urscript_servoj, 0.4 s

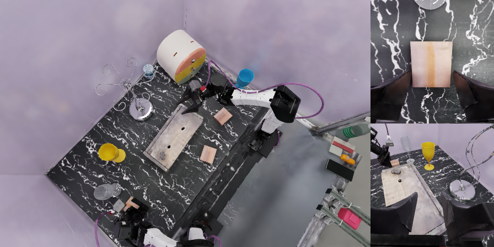R joints 11 95 55 41 -54 2, 410 -83 240, 42 91 0, 91 -42 0, 49. L joints 31 88 40 -8 19 25, 302 436 27, 62 -1 -78, -1 -100 1, 85. Camera 207 161 1056, 16 -23 -96, -79 -62 1
servoj([0.1948, 1.6611, 0.9603, 0.7229, -0.9378, 0.0298]) # right
rq_move(118) # right
servoj([0.5353, 1.5291, 0.6929, -0.1385, 0.3303, 0.4439]) # left
rq_move(16) # left

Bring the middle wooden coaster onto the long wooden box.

rq_move(116) # right
servoj([0.5369, 1.5038, 0.7213, -0.1796, 0.3302, 0.4458]) # left
rq_move(7) # left
